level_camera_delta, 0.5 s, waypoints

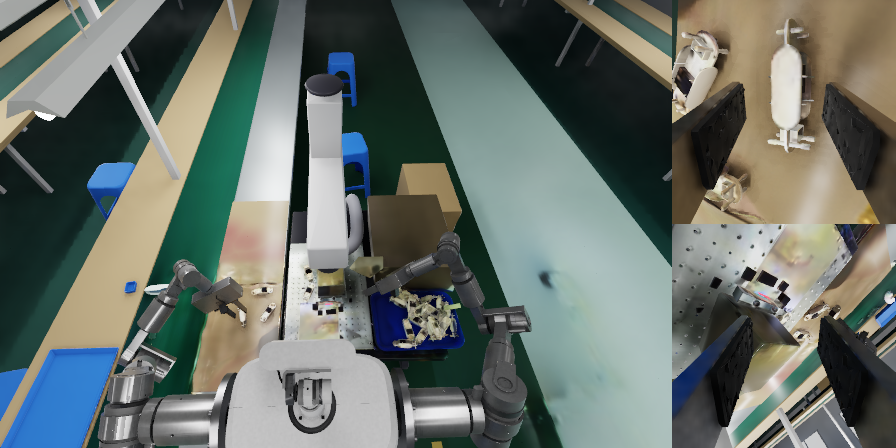R 124 1050 542, -66 75 1, -59 -52 -62, 37. L -388 1242 544, 42 90 -11, -89 38 -27, 44. Camera 1262, 0 78 63, 100 0 0

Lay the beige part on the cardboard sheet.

R500500500500500500501 L484450504500500500502
